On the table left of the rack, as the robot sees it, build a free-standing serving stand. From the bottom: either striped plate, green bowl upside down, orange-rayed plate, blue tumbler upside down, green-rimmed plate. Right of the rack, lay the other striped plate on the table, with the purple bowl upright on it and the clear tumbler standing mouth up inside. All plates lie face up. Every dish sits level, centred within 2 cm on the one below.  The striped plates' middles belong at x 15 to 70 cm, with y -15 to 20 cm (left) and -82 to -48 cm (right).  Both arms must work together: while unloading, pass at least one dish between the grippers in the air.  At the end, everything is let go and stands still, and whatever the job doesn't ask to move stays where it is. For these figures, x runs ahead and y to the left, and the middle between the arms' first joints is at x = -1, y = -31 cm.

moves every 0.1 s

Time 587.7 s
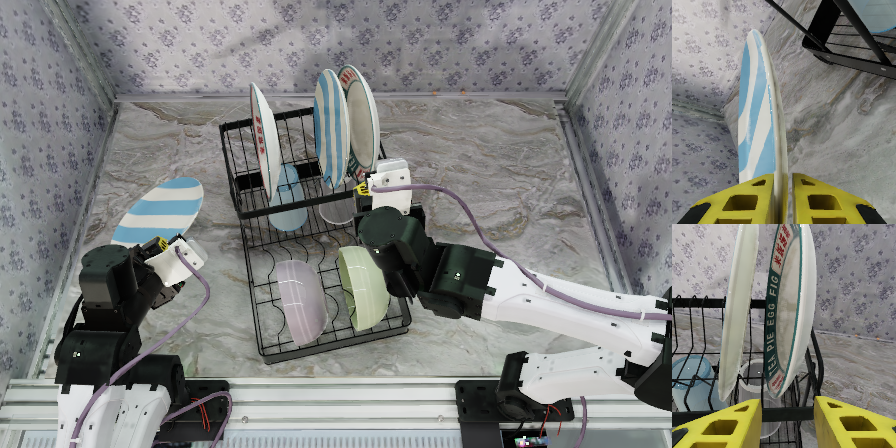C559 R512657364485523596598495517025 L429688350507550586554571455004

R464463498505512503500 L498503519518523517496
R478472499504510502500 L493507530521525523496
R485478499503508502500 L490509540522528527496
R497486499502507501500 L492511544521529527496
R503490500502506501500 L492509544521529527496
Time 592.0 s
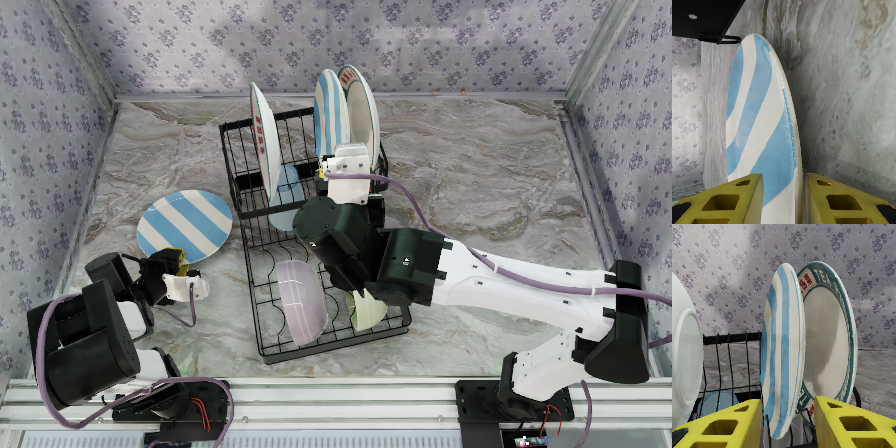C559 R502647364494519598600498507025 L422730366529551581504584445017

L499498502502500502532
R500500500 L500500500500500500508
L500500500
hold
L500502499
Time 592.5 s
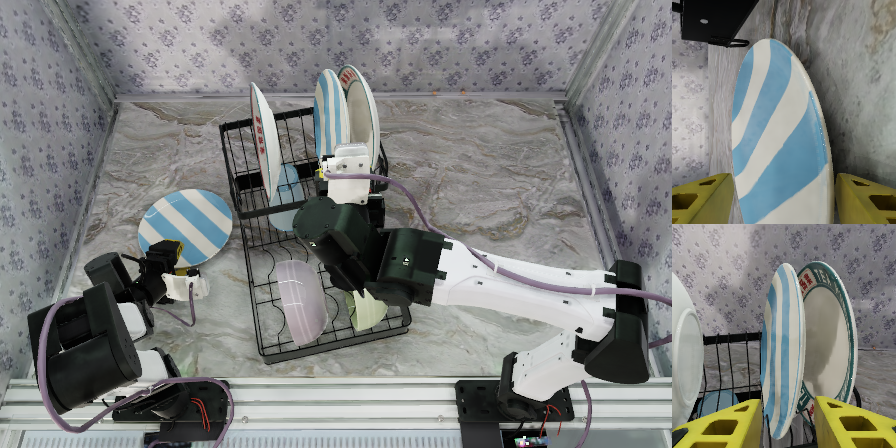C559 R502647364494519598600498507025 L422728366530549582505585447048

hold
hold
L501501491
L503501482
L506499475496501498500
L508496474494502496500
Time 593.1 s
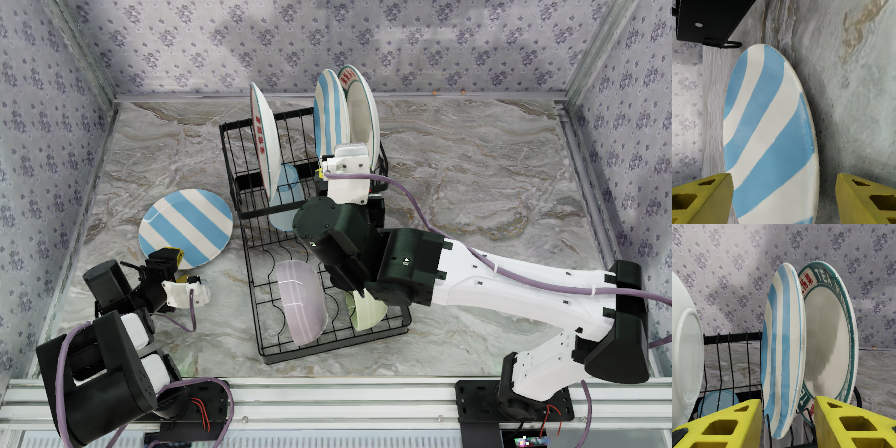C559 R502647364493519598600498507025 L423728361529552581508583444049

L507485481493500493500
L506474489495498491500
L508466497494491483500
L510463501492483475500
L516465501490478468500
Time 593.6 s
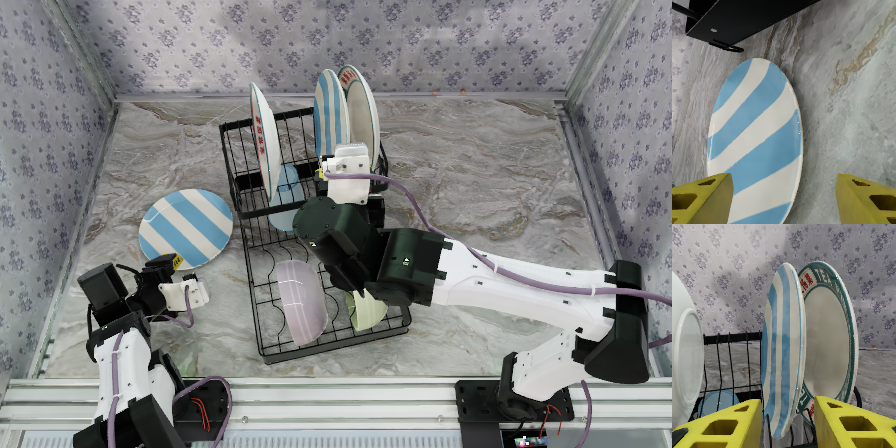C559 R502647364493519598600498507025 L428722355531556577530571437049

L520465501488475464500
L520463503488473462500
L520460504489471461500
L519459505489470460500
L519457506490470459500
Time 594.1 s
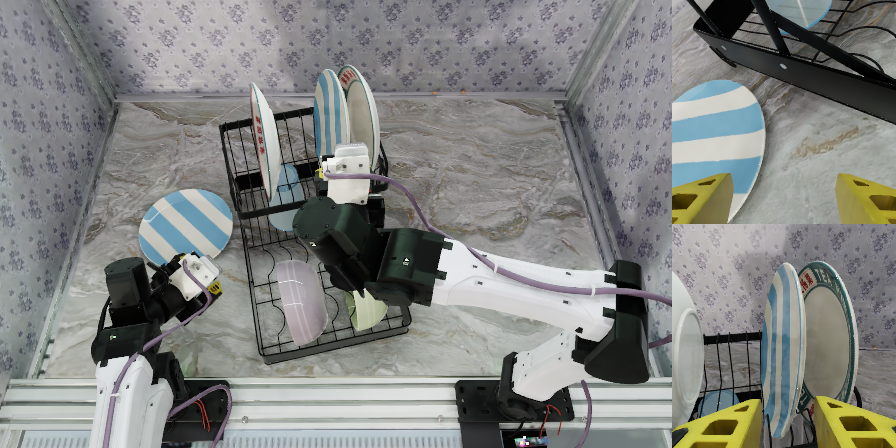C559 R502647364493519598600498507025 L440715351537557574572532439049

L518456507489469456500
L519454507490469455500
L519454507490470452500
L520453507490470450500
R503500507500504501500 L519454508489470447500
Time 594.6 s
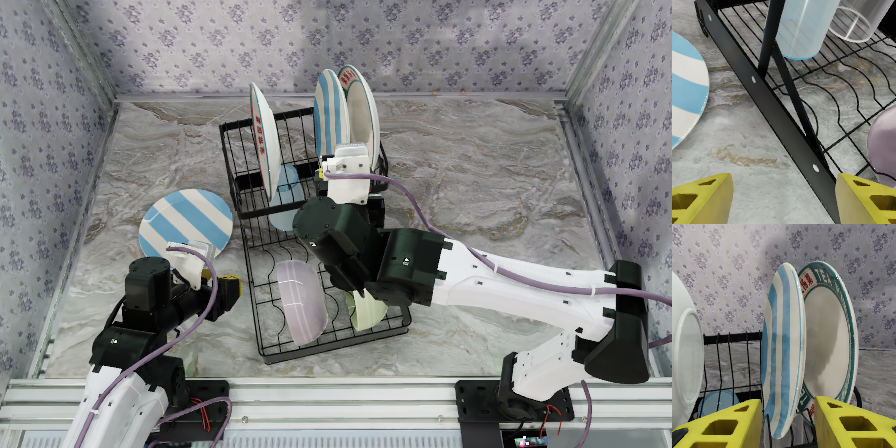C559 R502647364493519598600498507025 L450711348544556570590472466049

R505501515499507503500 L520454508488471445500
R505502524499509504500 L517454509489470444500
R507499532499511505500 L516455510490470443500
R507499531500509505500 L515456511491470442500
R505501528501505505500 L513459512491469442500
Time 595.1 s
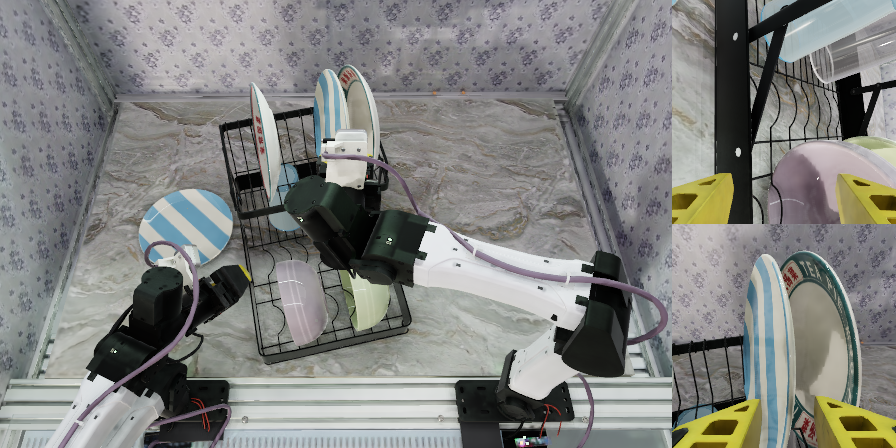C559 R504651373503521598600498497025 L457708345551549571559420513049

R502503522501502505500 L514459511492470442500
R499503520501500505500 L514456511493471442500
R497503513 L514456511496475447500
R496502509 L512456510498478453500
R497500505 L511457509502484463500
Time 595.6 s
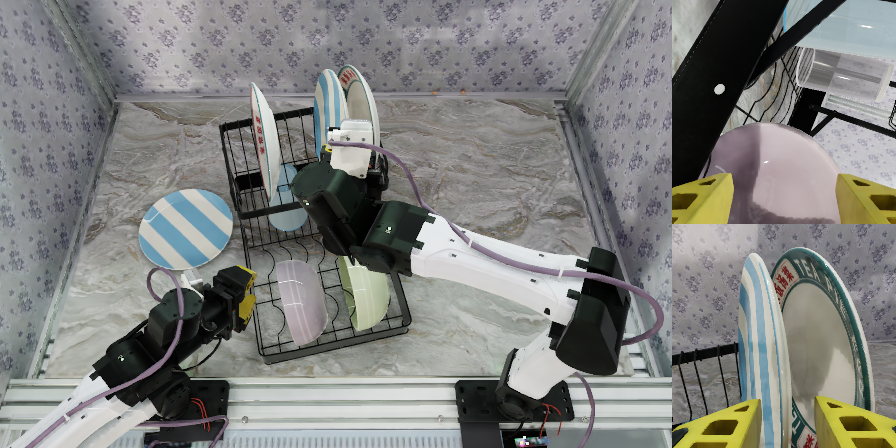C559 R505652378503521598600502496025 L464708342554541574509410543049

R498499504 L509457509506488471500
R499500504 L505458511509491478500
R499500504 L503460511511493483500
R499500504 L503461511512495486500
R500500502 L504462509512497488500
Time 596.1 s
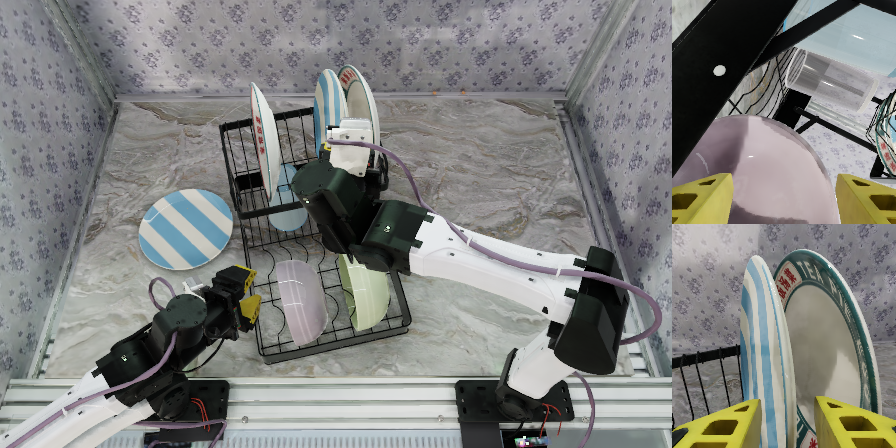C559 R504652379503521598600503496025 L464707343553537576494412547049

R500500501 L504462509512498489500
L505462508513498489500
L505464507512499490500
L504467506511499491500
L503473505509499492500
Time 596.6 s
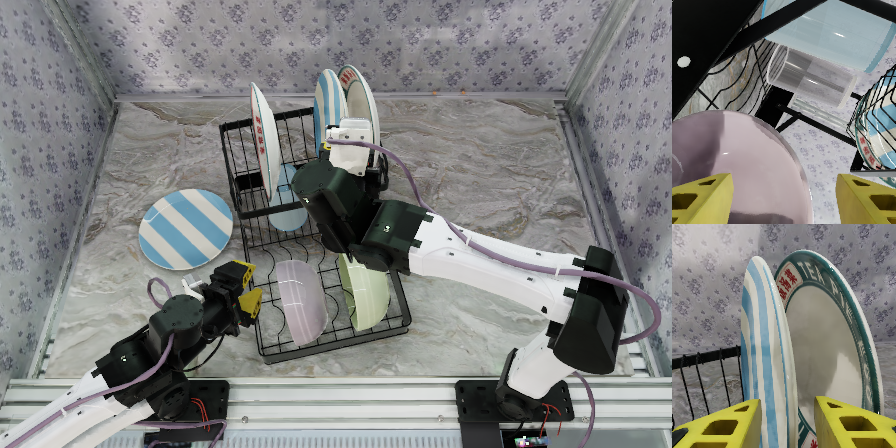C559 R504652379503521598600503496025 L465702344553530579488410542049

L503478504507500494500
L503483502505501496500
L502488501503501498500
L501493500
L501495500
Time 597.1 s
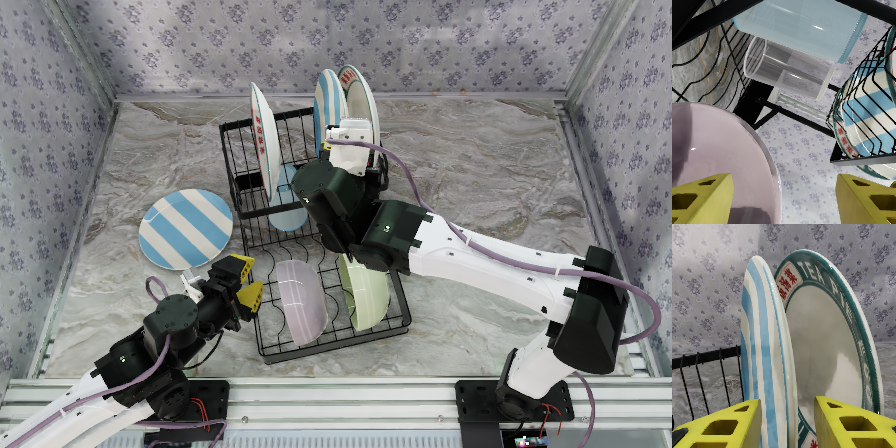C559 R504652379503521598600503496025 L465698345554524581485408537049

L501498499
hold
L501502499
L501503500
L501503499
L501503499
L501502499
L500502500
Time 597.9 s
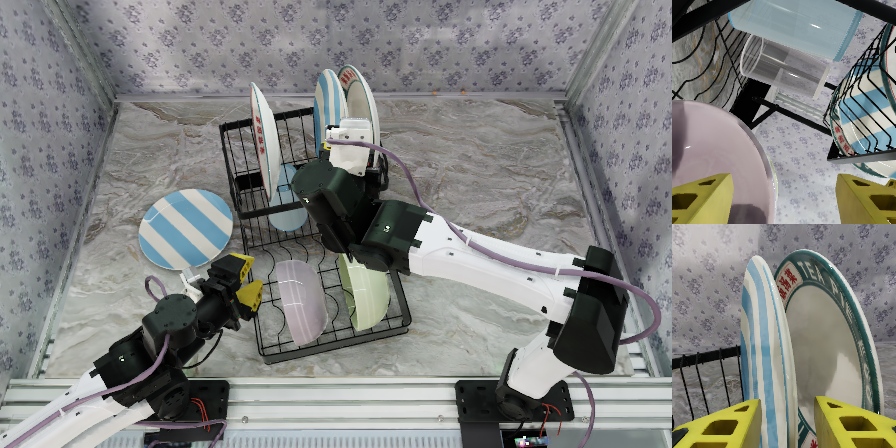C559 R504652379503521598600503496025 L465697345554523581484408536049

L500502500
hold
hold
hold
R500500500500500500475 L500501500500500500507
R500500500500500500475 L500501500500500500507
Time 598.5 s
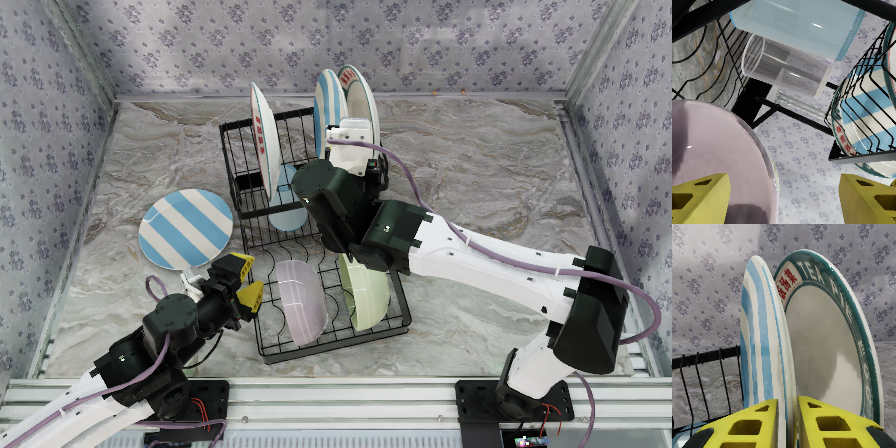C559 R504652379504521598600502496006 L465697345554523581485408537053

R500500500500500500492
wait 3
R501491500500500500496
R504483500500500499496
R509466500498500497496
R514449501498500496496
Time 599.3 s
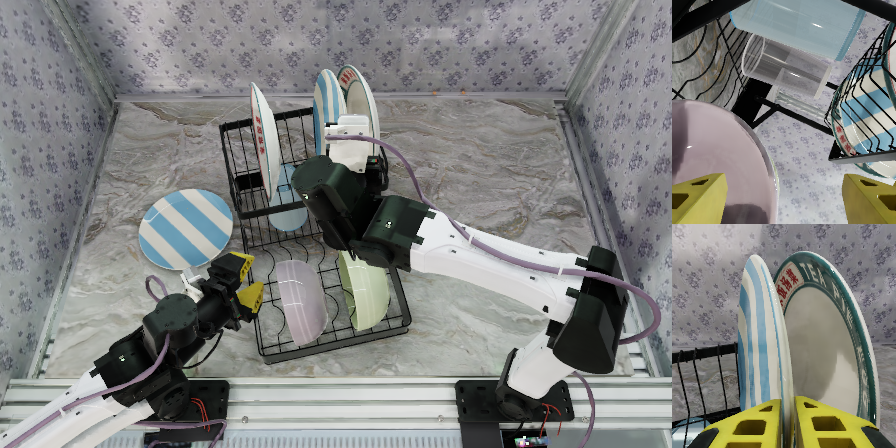C559 R504650379502524597600498498004 L465697345554523581485408537055

R519431502
R524419503502503500496
R521418502505502508496
R516423502506501514496
R512436500507497527496
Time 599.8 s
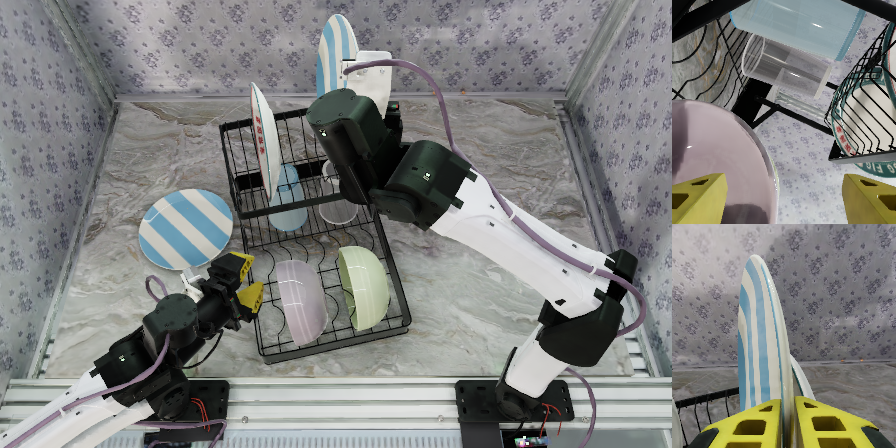C559 R509625381499524597600505499005 L465697345554523581485408537055

R508443499508494539496
R513448496509491552496
R521439491512489565496
R536436488513492569496
R545433487514495570496
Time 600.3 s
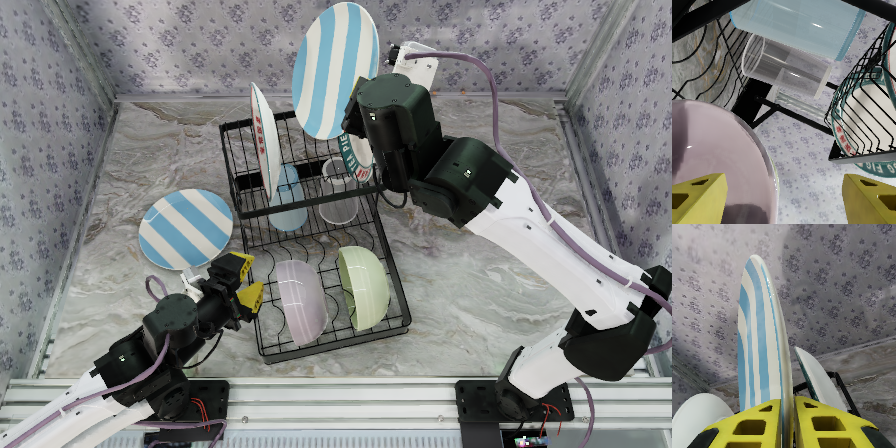C559 R514624383482524596588548505004 L465697345554523581485408537055

R553445489512498562496
R556460491509499555496
R562476493506501545496
R565485494504502539496
R565488494505502535496
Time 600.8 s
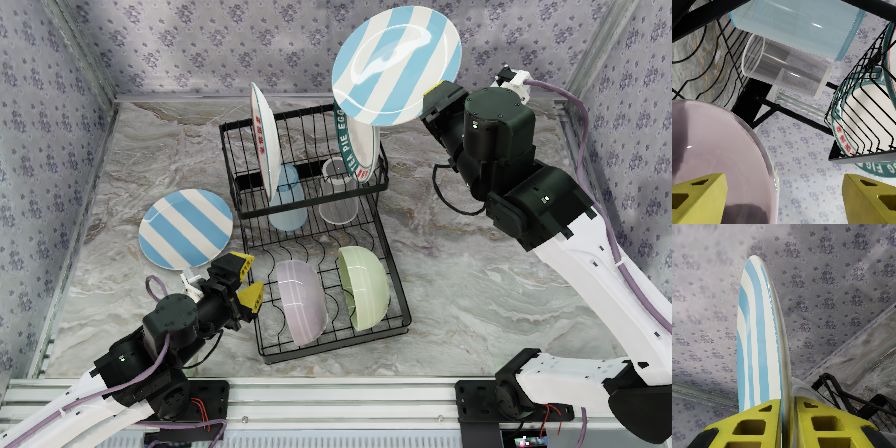C559 R540630383480521596555583493005 L465697345554523581485408537055

R567493494504503530496
R566504496502503523496
R558511497501500519496
R544516492503494516496
R534516488506490513496
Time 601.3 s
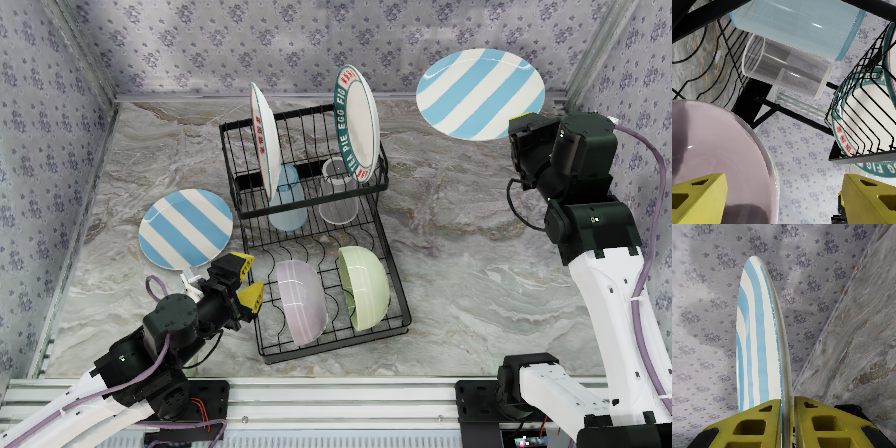C559 R573652384491535593532590469005 L465697345554523581485408537055

R518520483508485508496
R505520484511482503496
R490521484514477498496
R482521485516474494496
R479522487517472491496 L506502504499499499500
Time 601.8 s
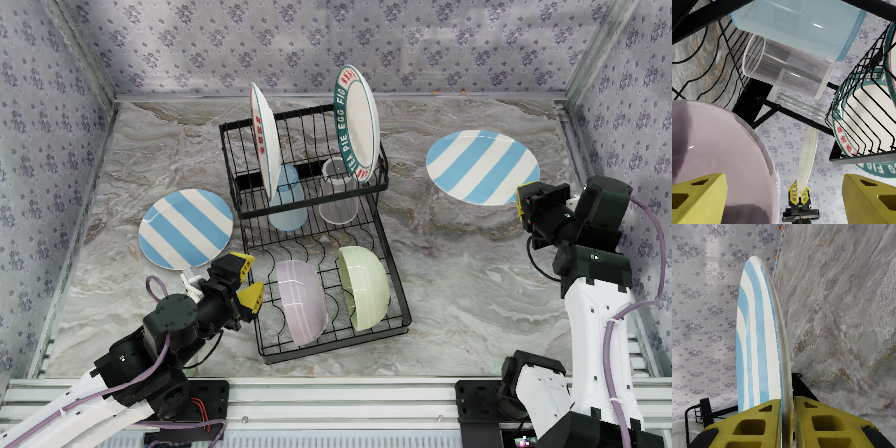C559 R580685374476549584524587456005 L466697345554523581485408537055

R480523489517472489496 L513503507
R483525492517472488496 L520505509
R485529493517472488496 L522502509499498499500
R488530498516475489496 L522493510501497496500
R490531501515477490496 L521485511503495494500
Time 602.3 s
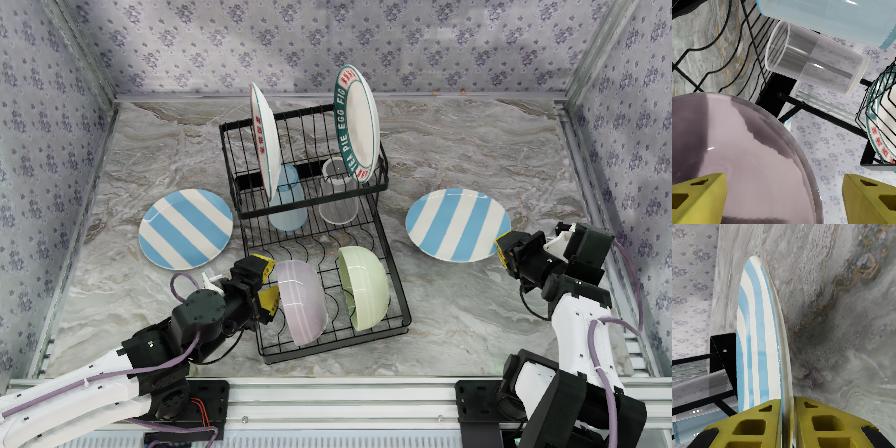C559 R576713365459555573536583457005 L474704346556531577492410542055

R492525504515482493496 L518481511504495493500
R493520507515486495496 L517477511504495492500
R494511510516489497496 L511474511504495492500
R495504513516490497496 L508474509504495492500
R497504510513493497496 L504477507504496493500
